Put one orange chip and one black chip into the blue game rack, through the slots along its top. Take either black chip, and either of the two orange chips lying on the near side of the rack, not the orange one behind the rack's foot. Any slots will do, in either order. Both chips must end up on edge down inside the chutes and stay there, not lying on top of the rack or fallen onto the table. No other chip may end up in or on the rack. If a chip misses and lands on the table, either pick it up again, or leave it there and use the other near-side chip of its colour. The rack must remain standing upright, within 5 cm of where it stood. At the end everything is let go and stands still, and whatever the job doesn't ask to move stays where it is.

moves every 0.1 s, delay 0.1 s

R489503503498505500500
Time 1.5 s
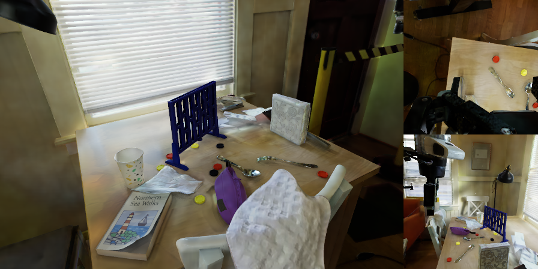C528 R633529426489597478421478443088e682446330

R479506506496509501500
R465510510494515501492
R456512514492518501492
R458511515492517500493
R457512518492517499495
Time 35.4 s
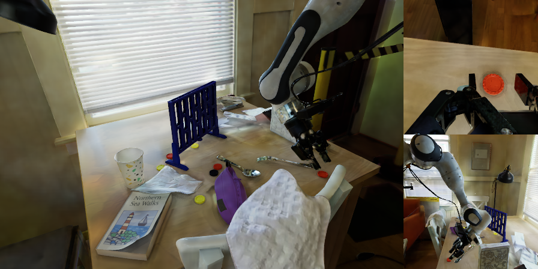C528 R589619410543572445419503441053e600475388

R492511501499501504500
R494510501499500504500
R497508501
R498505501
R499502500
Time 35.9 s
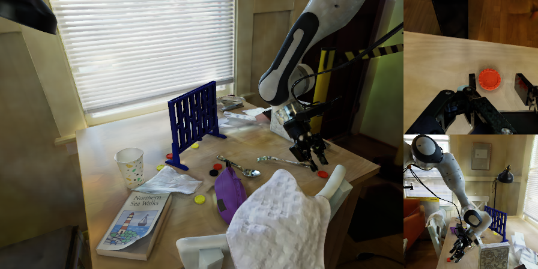C528 R587622410540573444419500441053e600476389

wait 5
R503501498
R505504497500500499500
R505504497
R507506495499500498500
R508507494
R508507494
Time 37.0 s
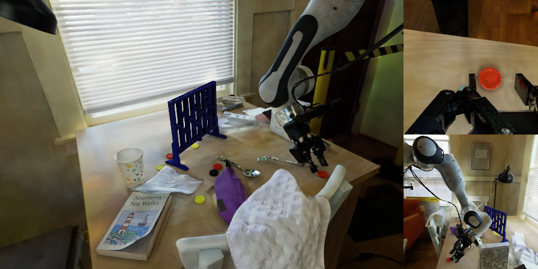C528 R588623410541572444419500441053e600477390

R507506494
R506505495499500499500
R505504495
R505504496
R505504496
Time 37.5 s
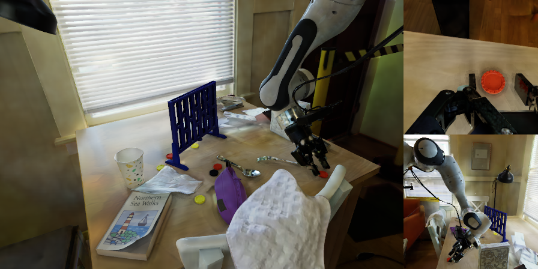C528 R589625409542571443419500441053e599478390

R504504497
R503504497
R503504497
R503503498
R503502498
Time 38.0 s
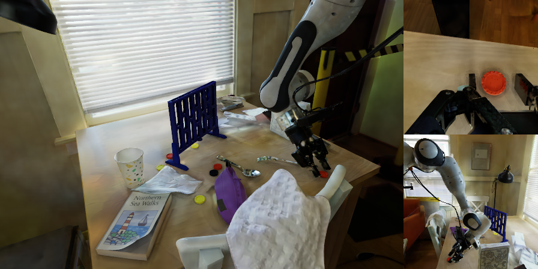C528 R589626409542571443419500441053e599479390

R503502498
R503502498
R503501498
R502501498
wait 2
R501499498
R501498498
R501498498500500499460
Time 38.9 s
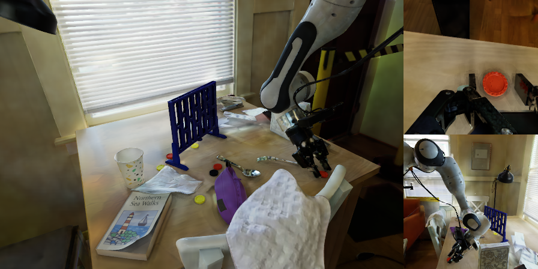C528 R590626408542571443419500441053e599479391

R501498498500500499460
R501498498500500499460
R501497498500500499460
R501497498500500499470
R501497497500500499471
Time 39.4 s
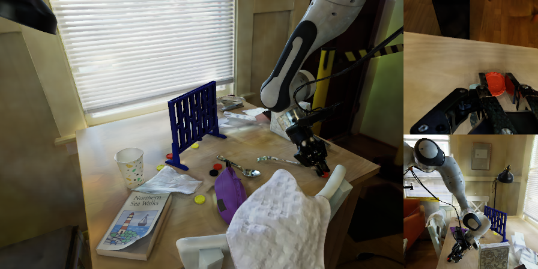C528 R590626409542571443419500441029e599478391

R501497497500500499471
R501497497500500499471
R501497497
R501497497
R501497497
R501497498
R497483500502500501490
R493469503504499503490
R483452508510498509490
